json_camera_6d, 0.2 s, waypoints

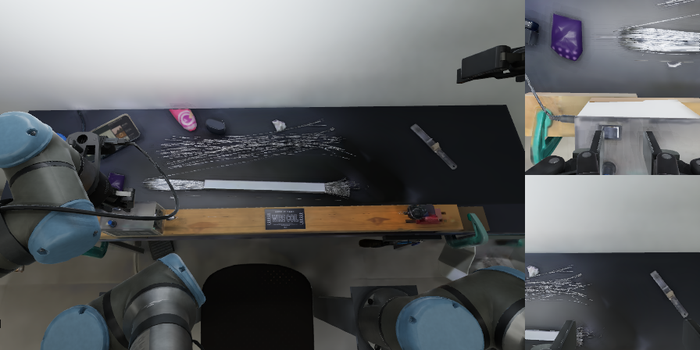R 349 -153 452, -1 -10 99, 100 -2 1, 88. L -323 71 653, -2 37 93, 100 -2 2, 37. Camera 775, 1 -37 -93
{"right": {"position": [0.349, -0.153, 0.452], "rotation": [-0.023, -0.995, -0.100, 1.000, -0.024, 0.007], "gripper": 0.088}, "left": {"position": [-0.323, 0.071, 0.653], "rotation": [-0.024, -0.931, 0.365, 1.000, -0.017, 0.023], "gripper": 0.037}}

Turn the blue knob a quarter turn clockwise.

{"right": {"position": [0.349, -0.153, 0.452], "rotation": [-0.023, -0.995, -0.100, 1.000, -0.024, 0.007], "gripper": 0.088}, "left": {"position": [-0.337, 0.104, 0.642], "rotation": [-0.022, -0.931, 0.365, 1.000, -0.016, 0.020], "gripper": 0.036}}
